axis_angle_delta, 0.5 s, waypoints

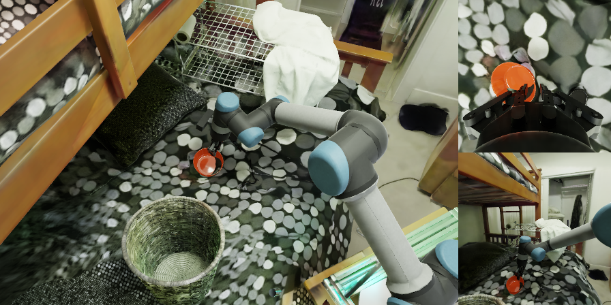R 461 -691 57, 14 -10 -99, -69 -72 -3, 30. Camera 663 122 1193, -18 -56 -81, -95 30 0

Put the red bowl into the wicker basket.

position: -0.1 -0.2 -0.6; rotation: -0.93 0.11 -0.35 0.3; gripper: 3.0
